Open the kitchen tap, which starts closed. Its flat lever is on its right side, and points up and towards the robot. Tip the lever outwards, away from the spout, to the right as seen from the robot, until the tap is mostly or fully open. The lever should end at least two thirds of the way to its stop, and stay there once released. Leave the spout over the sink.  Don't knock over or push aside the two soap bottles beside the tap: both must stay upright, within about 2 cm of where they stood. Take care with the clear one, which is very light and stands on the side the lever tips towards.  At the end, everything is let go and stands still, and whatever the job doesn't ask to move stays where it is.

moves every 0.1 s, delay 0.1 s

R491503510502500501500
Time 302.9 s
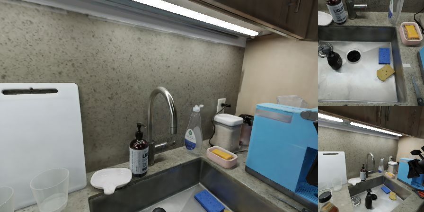C512 R581545314460565565585499553074

R482507519504500503500
R474511530506500504491
R470517535506500504491
R470521536506500504500
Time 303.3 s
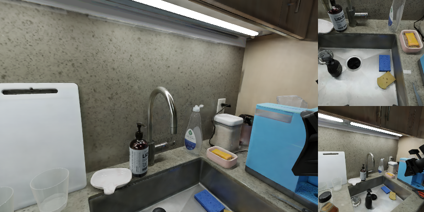C512 R577545320458560568585499553065

R470522537506501504496
R470520537506501505494
R469519537507501505500
R470519537507501505496
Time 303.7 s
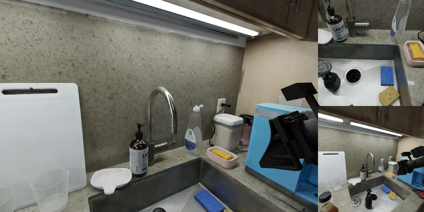C512 R568549331455554572585499553058

R470518537508501505494
R470517537507500505500
R470516537508500506496
R469512538508500506493
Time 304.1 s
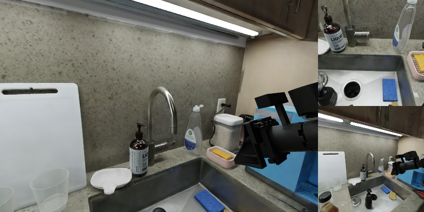C512 R560555342453547575585499553053

R468508538509500507500
R467505539510500507496
R468506539510500507494
R469508538509500507500
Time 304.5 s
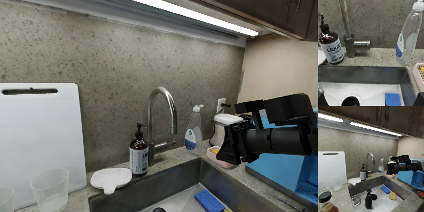C512 R552559354451538578585499553042

R470511538509500506500
R470512537509500506500
R470512537508500506500
R471513537508500506500
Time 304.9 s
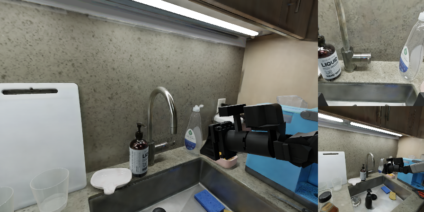C512 R543562366449528581585499553045

R471513537508500505500
R472515535508500505500
R473517535507500505500
R474519535507500505500
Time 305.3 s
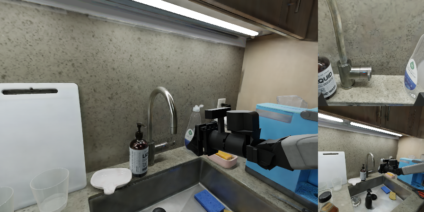C512 R535564379448518583585500553045

R475519533506500504500
R482518523504500502500
R486517518503500502500
R488517516502500501500
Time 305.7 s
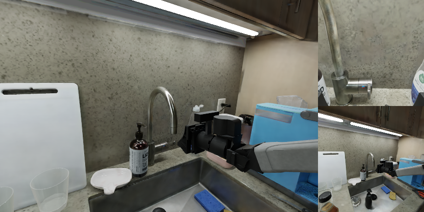C512 R528567389447509584585500553045

R487517517502500502500
R489520515501500501500
R491523511
R493524509499500499500
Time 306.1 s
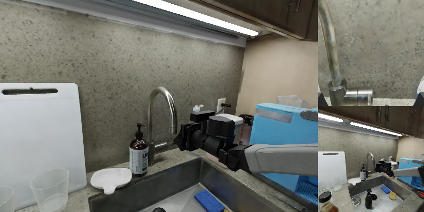C512 R525566394447503585585500553045

R493524508
R494524507499500499500
R494525507
R495527507498500498500
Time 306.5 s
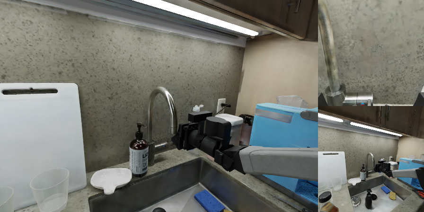C512 R523566396447500585585500553045

R496526505497500498500
R497526502496500497500
R498526500496500497500
R499526500496500497500
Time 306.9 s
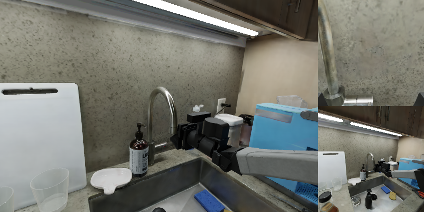C512 R522566398447498585585501553045

R499527500496500497500
R499527500496500497500
R499525500496500497500
R499519500497500498500
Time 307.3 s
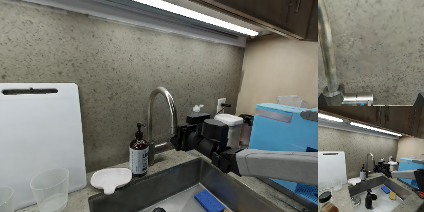C512 R522569398447499585585500553045

R500509499
hold
R500496499
R500496499
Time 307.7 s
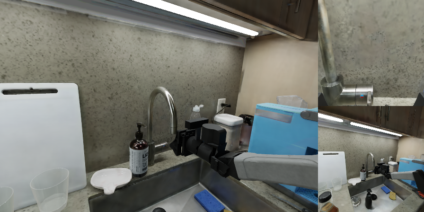C512 R522573398447502585585500553045

R500496499
R500496500
R500496499
R500497500
R500497499
R500497500
R500497500
R500497500500500500460
R500497499500500500460
R500497500500500500469
R500497500500500500491
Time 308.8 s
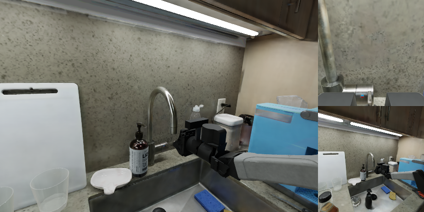C512 R522573398446503584584500554007

R502497501500501500495
R501497501500501500495
R501497501500501500495
R507498506500496502495
R513500511500491505495
R513502514500490509495
R516505518499493513495
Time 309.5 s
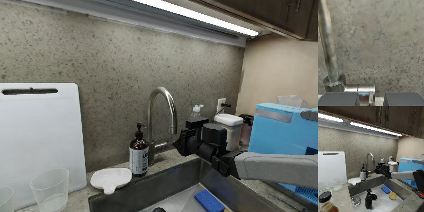C512 R522573398442502582582502557005

R518506523500497516495
R518508525500498518495
R517508525500499518495
R516509525501501518494
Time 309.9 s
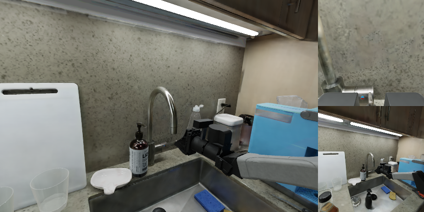C512 R524574401437498578577513563006

R514509523500502515494
R513509520500503513493
R512508516499503509492
R511508514499504506492
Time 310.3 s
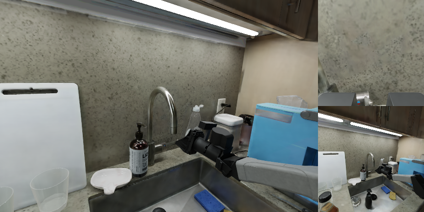C512 R525575406436491576573524564008

R511508512500505504518
R511507511501505503518
R511508510501505503517
R508509507501503502500
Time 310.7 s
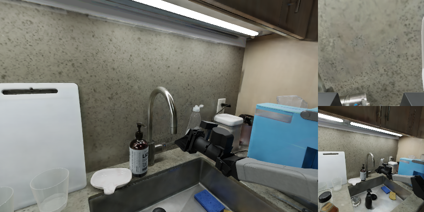C512 R527575408438491578574527562027

R505510505
R503512503
R510509491499501497500
R518506478497502492500
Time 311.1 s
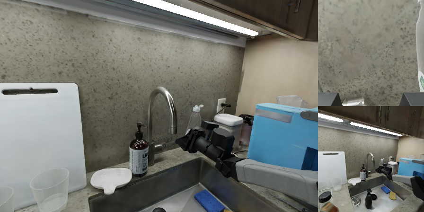C512 R527575408439487578574527562027

R524498467495503487500
R525467465501503487500
R521436467508502489500
R511429479512501494500
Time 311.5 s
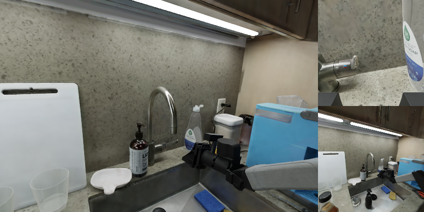C512 R536589398441509580580525555027

R512428475510501490500
R515438467504501484500
R516447462498502479500
R512445465497502478500
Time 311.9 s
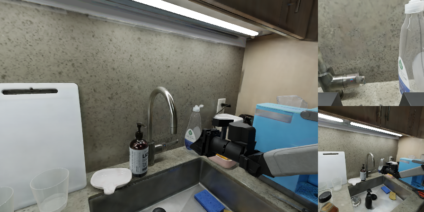C512 R542571392445509583583513554027

R504460473498500484500
R500481480497499488500
R499497486497498492500
R500503488496498494500
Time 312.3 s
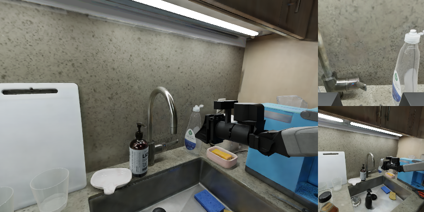C512 R544559388449515584586503552027

R498497489498498496500
R498494490499498497500
R497491491500498498500
R497488492
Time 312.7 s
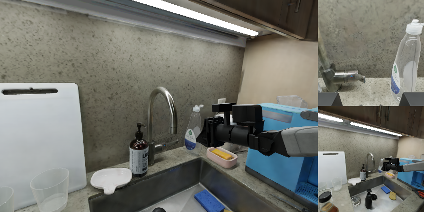C512 R545562386449521584586501552027

R497487494
R498490497
R500498499
R500505500
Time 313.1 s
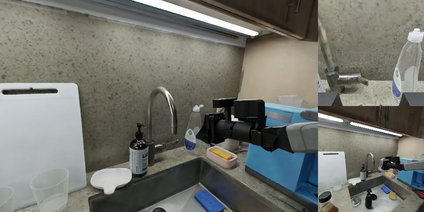C512 R544557385448519583585500553027

R500507501
R500506501
R500505501
R500505501
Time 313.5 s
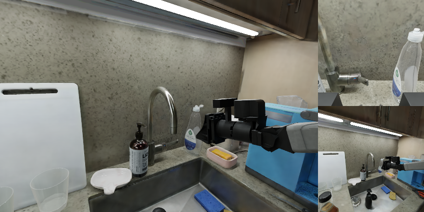C512 R544557385448520583585500553027

R500505501
R500504501
R500504501
R500503501
R500503501
R500502502
R500503502
R500502502
R500502501
R499502501
R499502501
R499503501
R500502501
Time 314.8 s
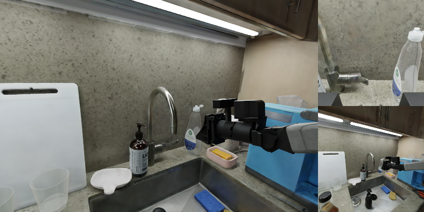C512 R544558385448520583585500553027

hold
hold
hold
hold
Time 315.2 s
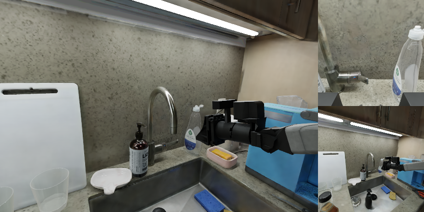C512 R544559385448520583585500553027

done
